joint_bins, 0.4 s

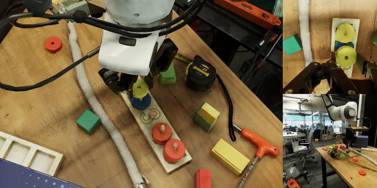R joints -4 14 6 -124 0 139 -70, 566 26 65, 2 1 -100, -95 31 -2, 35. Camera 777 203 560, -36 -29 -88, -66 75 2

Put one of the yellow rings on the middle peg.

134 133 129 135 126 126 137 55
